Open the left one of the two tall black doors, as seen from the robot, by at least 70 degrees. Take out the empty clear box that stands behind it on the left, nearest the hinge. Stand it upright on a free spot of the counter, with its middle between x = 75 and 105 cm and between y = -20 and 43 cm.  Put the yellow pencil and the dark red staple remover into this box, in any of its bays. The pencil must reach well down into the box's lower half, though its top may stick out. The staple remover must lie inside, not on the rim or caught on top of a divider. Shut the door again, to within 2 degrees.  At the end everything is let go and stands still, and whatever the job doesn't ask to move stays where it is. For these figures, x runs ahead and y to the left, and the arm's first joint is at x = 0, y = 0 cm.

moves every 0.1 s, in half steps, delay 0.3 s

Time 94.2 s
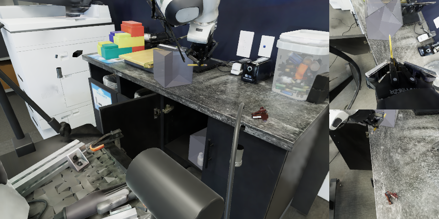C528 R535564468508587549588471537006e453458365

R486382488469468474494
R486388490469468474494
R488394493469470474494
R485406500470470471494
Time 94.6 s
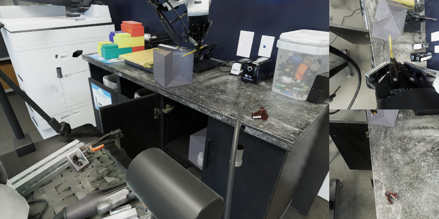C528 R532549471512591540574465558006e447453363

R485416507470470471494
R481432518470468469494
R478442525468468470494
R478456538467466468494
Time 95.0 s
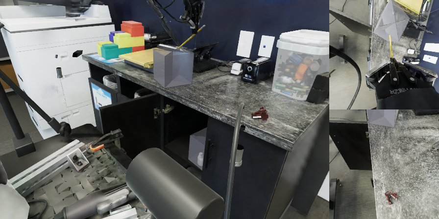C528 R529535476520593532555463575006e443452363

R482466549467466466494
R486474557469466466494
R487476560468466464494
R489474560468468464494
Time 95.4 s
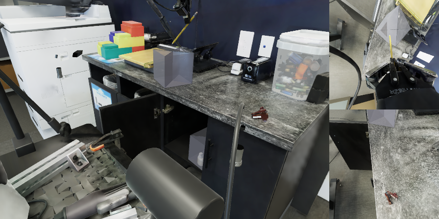C528 R522528484528593525534466587006e440453366

R491472561468468464494
R492468563469468461494
R495466560472470463494
R508468539478480469494
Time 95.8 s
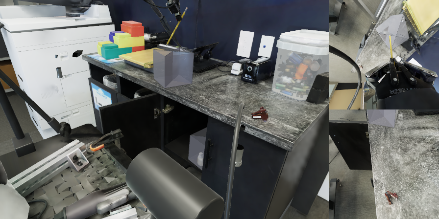C528 R514527496537591521511474596006e437459374

R511466530479484473494
R517466522480486475494
R518464519482486474494
R517464516485490477494
